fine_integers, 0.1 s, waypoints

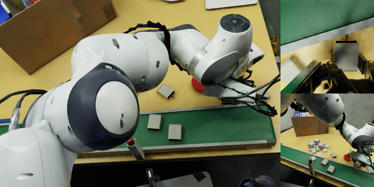R 585 -363 11, 0 0 -100, 36 93 0, 41. Camera 109 -225 871, 53 16 -84, -6 -97 -22
58461,-36314,1124,-5791,-30863,-3,4077

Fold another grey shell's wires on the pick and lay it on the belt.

58262,-36302,1324,-5689,-30898,18,98
